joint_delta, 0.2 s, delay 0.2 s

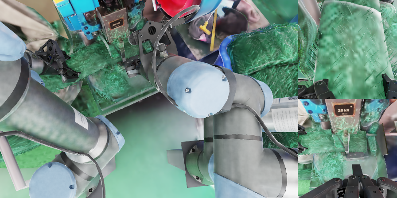R joints -10 -45 -142 -62 58 53, 314 -19 293, 58 21 -79, 34 -94 0, 0. L joints -47 -105 -141 -37 54 112, 426 233 31, 26 -56 -79, -91 -41 -1, 68. Camera 67 9 791, 25 -7 -97, -10 -99 5

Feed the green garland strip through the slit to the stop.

L488487496510472491460
